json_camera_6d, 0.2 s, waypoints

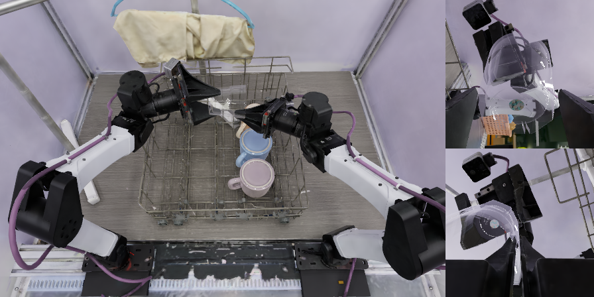R 48 -92 702, -84 -37 40, -4 77 64, 6. L -21 -119 675, 95 -28 13, 0 -42 -91, 84. Camera 856, -1 -50 -87
{"right": {"position": [0.048, -0.092, 0.702], "rotation": [0.542, -0.517, 0.663, -0.042, 0.771, 0.635], "gripper": 0.006}, "left": {"position": [-0.021, -0.119, 0.675], "rotation": [-0.311, -0.863, 0.399, -0.001, -0.420, -0.908], "gripper": 0.084}}

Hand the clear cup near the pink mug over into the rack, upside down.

{"right": {"position": [0.048, -0.092, 0.702], "rotation": [0.542, -0.517, 0.663, -0.042, 0.771, 0.635], "gripper": 0.000}, "left": {"position": [-0.018, -0.123, 0.675], "rotation": [-0.324, -0.858, 0.399, 0.001, -0.423, -0.906], "gripper": 0.084}}
